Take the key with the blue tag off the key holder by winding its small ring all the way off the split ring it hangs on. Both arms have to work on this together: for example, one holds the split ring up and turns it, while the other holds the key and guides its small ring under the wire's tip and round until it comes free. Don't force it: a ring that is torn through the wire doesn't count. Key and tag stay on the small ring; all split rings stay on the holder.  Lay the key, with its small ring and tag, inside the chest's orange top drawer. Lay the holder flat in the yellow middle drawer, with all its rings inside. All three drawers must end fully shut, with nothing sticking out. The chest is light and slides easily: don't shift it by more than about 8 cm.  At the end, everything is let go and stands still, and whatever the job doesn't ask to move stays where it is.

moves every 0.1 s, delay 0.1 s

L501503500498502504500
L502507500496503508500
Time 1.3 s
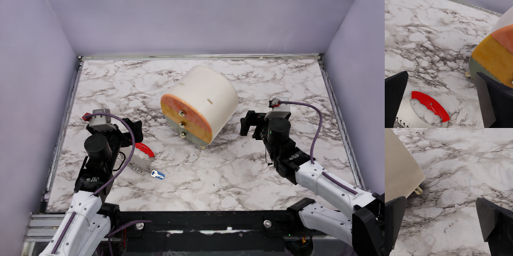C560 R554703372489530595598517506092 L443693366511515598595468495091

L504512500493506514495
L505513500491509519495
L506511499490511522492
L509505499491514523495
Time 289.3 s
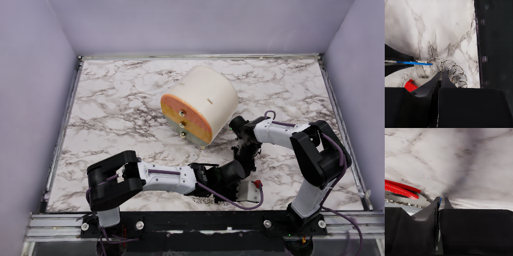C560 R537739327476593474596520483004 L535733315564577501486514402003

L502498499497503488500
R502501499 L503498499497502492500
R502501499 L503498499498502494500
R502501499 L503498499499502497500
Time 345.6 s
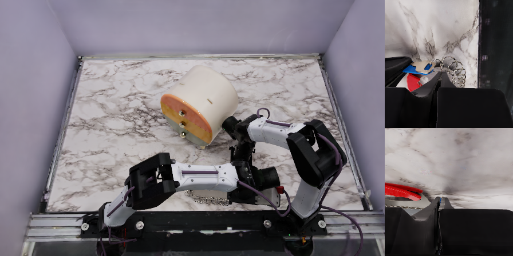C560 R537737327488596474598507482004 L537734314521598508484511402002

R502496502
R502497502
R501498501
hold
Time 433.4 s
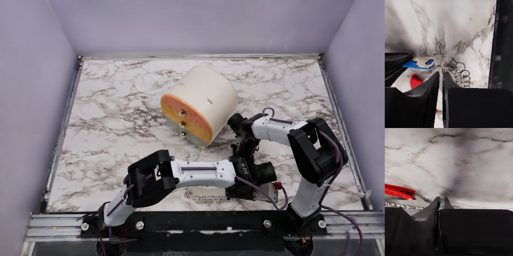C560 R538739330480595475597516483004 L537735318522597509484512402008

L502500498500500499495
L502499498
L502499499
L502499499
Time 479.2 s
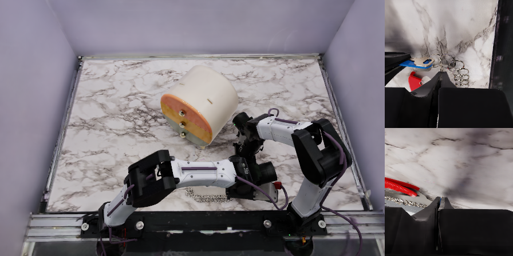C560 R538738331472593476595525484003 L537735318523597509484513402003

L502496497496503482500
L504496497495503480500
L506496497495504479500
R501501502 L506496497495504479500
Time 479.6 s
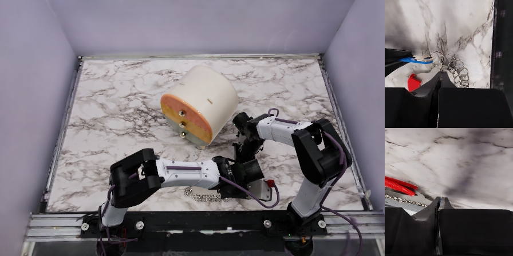C560 R538738330471592475595526483003 L535734318539592507485514402003

R501501502 L506497496495504482500
R501501502 L506497496496503485500
R501501502 L507498496496503490500
R501501502 L506498497497502494500
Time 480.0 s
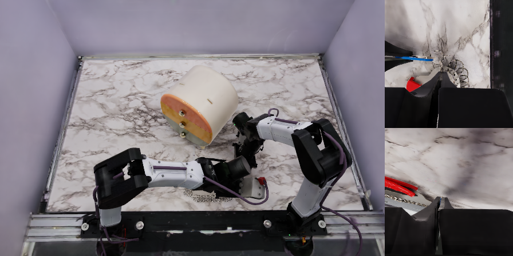C560 R538738330470592475595526483003 L535733318554584504485514402003

R501501502 L506498497497502497500
L505498497498502497500
L504498497498502498500
L504498497498502498500
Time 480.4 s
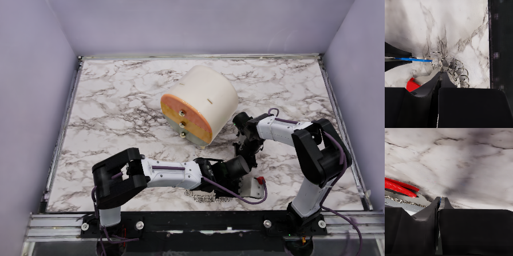C560 R538738331471593476595525483003 L535733318556583503485514402003

L503498497
L503499498
L503499498
L502499498
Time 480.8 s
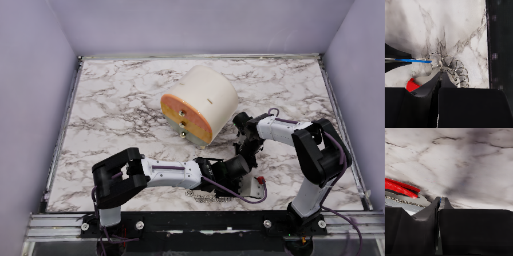C560 R538738331472593475595525483003 L536733318557582501484512402003

L502499499
hold
hold
hold
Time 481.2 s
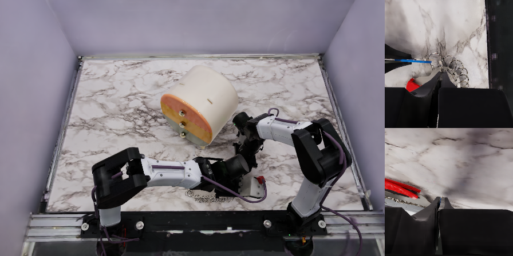C560 R538738331472593475595525483003 L536733318557582501484512402003

hold
R499500500500500502498 L501499500500500497500
R499500500 L501499500499500493500
R499500500500500504498 L500499500498501486500
R498500499500500505498 L499498499497502481500
R497500499500500505498 L500497497497503481500
R498501499501500505498 L502497496497503483500
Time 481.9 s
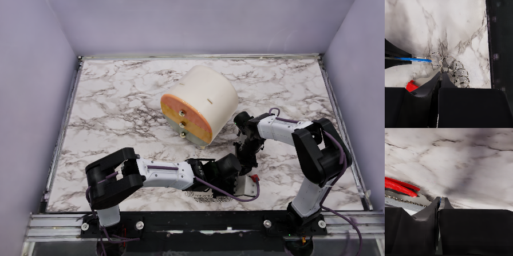C560 R538738331470592475595527483003 L535733319567575500485513402003

R499502497500500504498 L504497496498503489500
R500502496 L504497496498502493500
R500502495 L503497495498502496500
R500502495 L502498495499501498500
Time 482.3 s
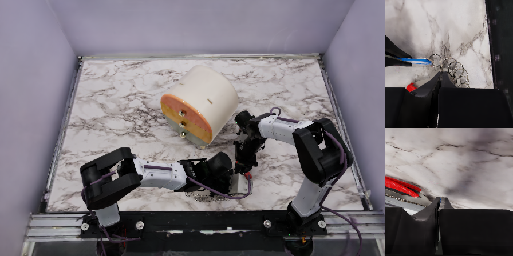C560 R538738332468592476594529483003 L535732319574568498485513402003

R500501495 L500499496
R500500497 L500499497
R500499498 L500499498
L501499499
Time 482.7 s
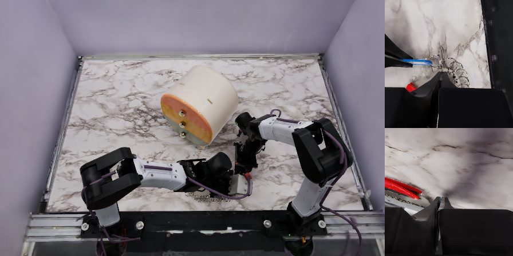C560 R538739331466591476594530482003 L535732318574567496484512402003

R501498499 L501498499
L501498499
L501498500
hold
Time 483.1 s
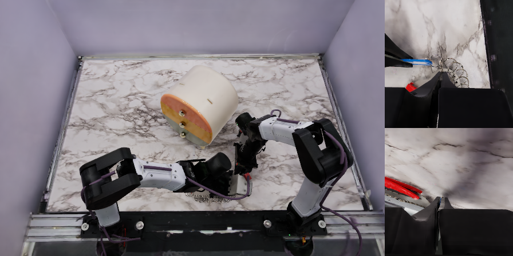C560 R538739331466591476594531482003 L535732318574567496484512402003

hold
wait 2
R500500500 L501500501500500497500
R499500500501500502498 L500500501499500494500
R498500500501500504498 L500499500499501489500
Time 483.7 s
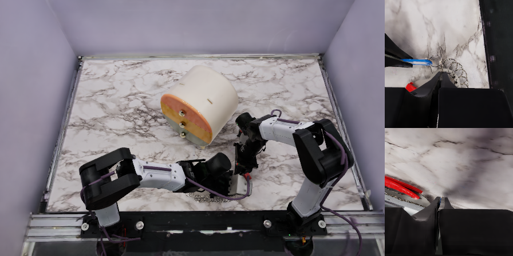C560 R538738331466591476594531483003 L535732318575566496485512402003

R498500501501500506498 L500498500498502486500
R497500502502500508498 L501497501496503483500
R495501504503500509498 L502496500495504482500
R495500505503499508498 L503496500495504483500
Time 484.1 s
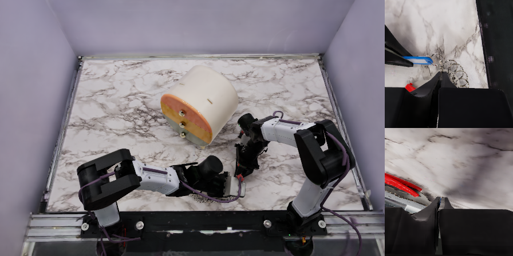C560 R538738330462589475592534481003 L534732317583556496486514402003

R495501505503499507498 L504497500496504486500
R497502505503498505498 L505498500497503490500
R498502504503499503498 L505500500498503494500
R498502504503499502498 L504501500499503496500
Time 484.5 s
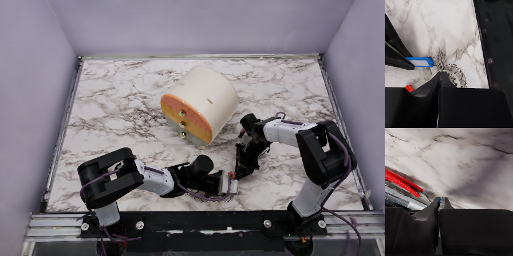C560 R537738330457587476590539481003 L534731318589546494487513402003

R498503504503499502498 L503502500499502497500
R498502505503499501498 L502503500499502498500
R498502504 L501503500499502498500
R498501504
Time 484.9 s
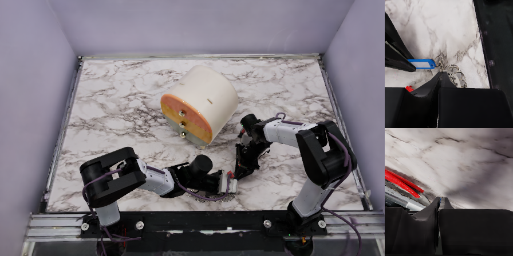C560 R537738330456587477590541483003 L534731318590544493487513402003

R498501503
R498500502 L501500498
R498500502 L501500498
R498500501 L500500498
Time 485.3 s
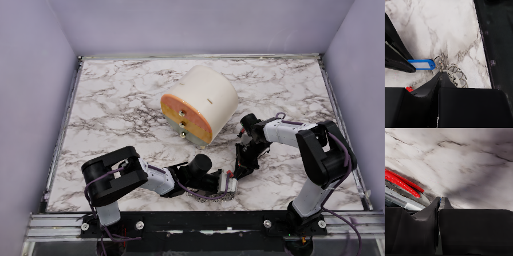C560 R537738331456587477590541484003 L534731318590543493486512402003

R499500502 L500500498
R499500502 L500500498
R499500502 L500500498
hold
hold
R499500502
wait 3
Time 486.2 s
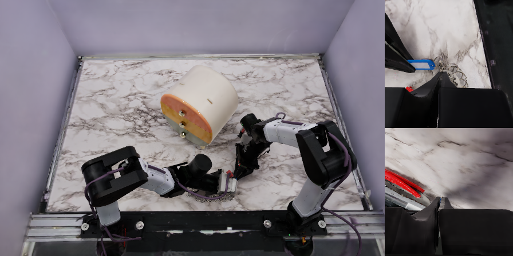C560 R537738331456587477590541483003 L534731318590543493486512402003

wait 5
L501500499
R500500501 L501501499
L501503499
R501500501 L501505499
R501501500 L500507499
L500507499
R502501498 L500506499
R501500497 L500506499
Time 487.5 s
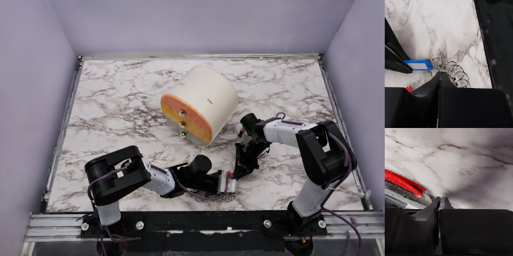C560 R537739331457587478590541484003 L534732318590542492486512402003

R501500497 L499505499
R501499497 L499505499
R500499497 L499505499
R500499497 L499505499
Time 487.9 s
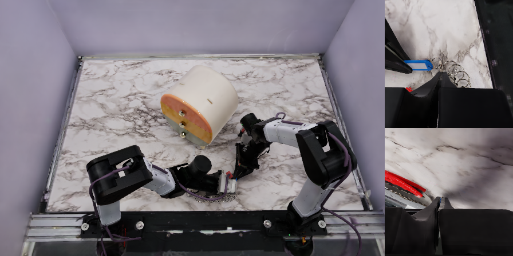C560 R538739331457588479590540484003 L535733318591542492486513402003

R500499497 L498504499
R500499497 L498504499
R500499497 L498503499
R500499497 L498503499
R500499497 L498503499
R500499497 L498503499
R500499497 L499503500
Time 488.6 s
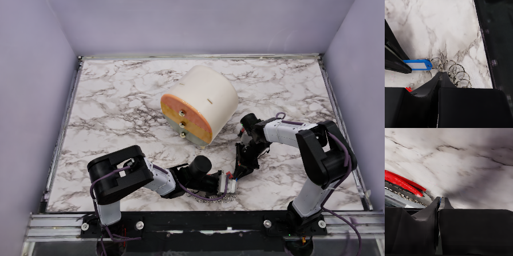C560 R538739331457588479590540484003 L535733318591542492486513402003

R500499498 L499502500
R500499498 L499502500
L499502501
L499502501
L499502501
L499502501
L499502501
L499502501
L499501501
L499501501
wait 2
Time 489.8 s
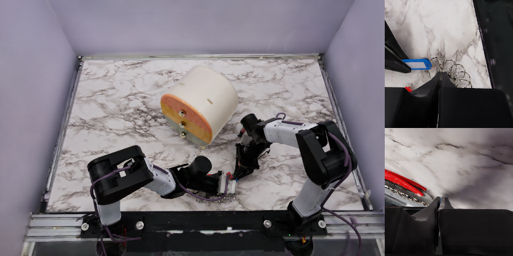C560 R538739331456587478590541484003 L535734318590542492485512402003

hold
hold
hold
hold
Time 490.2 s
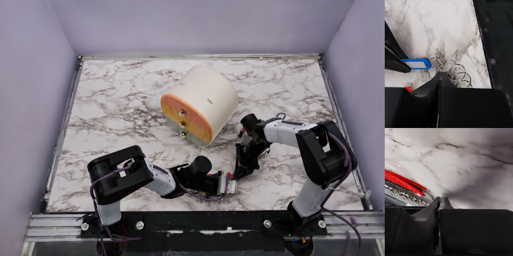C560 R538739331456587478590541484003 L534734318590542492485512402003

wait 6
R500499499
R500498499499500499498 L500498501
R500497498499500497498 L500496501
R500495497499500495498 L500495501
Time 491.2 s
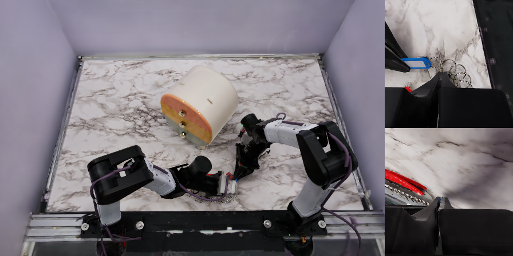C560 R538739331456587478590541484003 L534734318590543492485512402003

R500494497499501494498 L500493501
R501493498499501492498 L501491501
R500494499499500492498 L501490502
R501495500499500492498 L502489502
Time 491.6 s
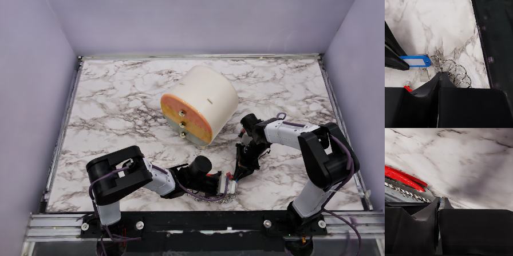C560 R537737330458588478590539483003 L534734317589544491485511402003

R501497501500500494498 L503489503
R501498502500500495498 L504490503
R501498503500499495498 L504490504
R501498503501499496498 L504490504
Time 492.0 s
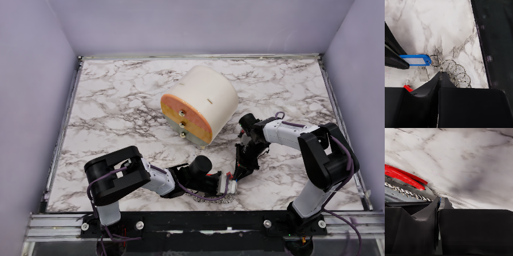C560 R537737329460589477591537482003 L533734317589545491484510402003

R501498503501499496498 L504490503
R501499502500500497498 L504491503
R501500502 L504492503
R501501501 L503494503
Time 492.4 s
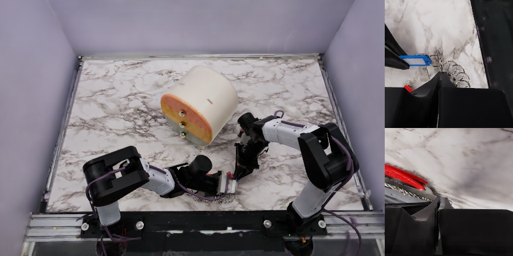C560 R537736330462590477592534483003 L534733317589544491485511402003

R501502501 L503495503
R500502500 L502496503
L502496502
L502497502
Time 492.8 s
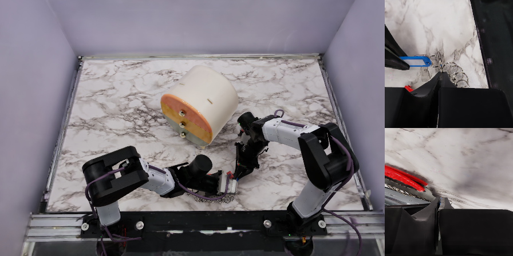C560 R538736330463590477593533482003 L534732317590544491485511402003

L502497502
L502498502
L502498502
L502498502
L501498502
L501498502
L501498503
L501498503
L501498502
L501498502
L501498502
L501498502
L501499501
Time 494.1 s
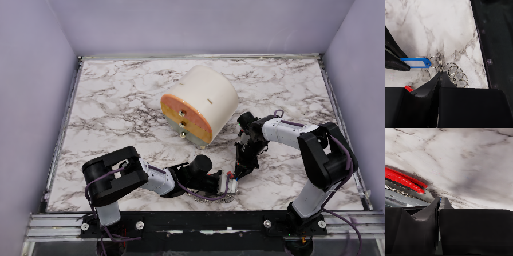C560 R537736330463590477593533482003 L534732317590543491485511402003

hold
hold
hold
hold
hold
